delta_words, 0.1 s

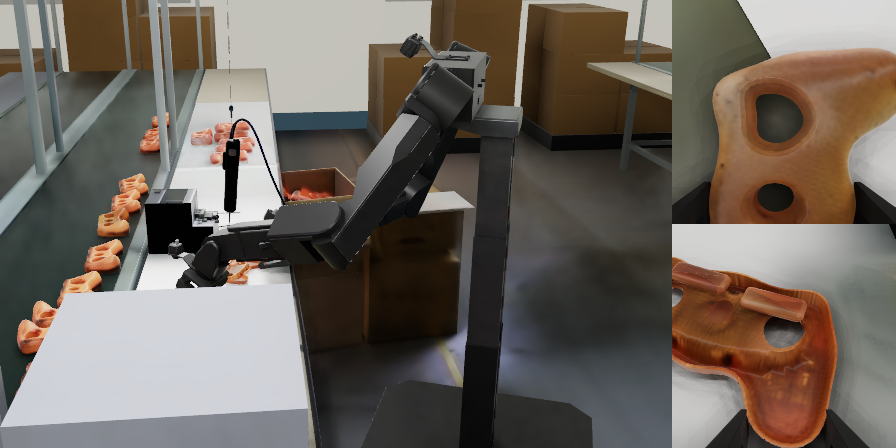R -186 783 1865, -82 58 0, -1 -1 100, 36. L -326 783 1630, -43 88 18, 41 2 91, 67. Base. Camera 797, 0 34 94, 100 0 0

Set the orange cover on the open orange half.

R right 0 tipaway 0 close 2 L left 2 up 8 tipright 1 close 6 B500500500
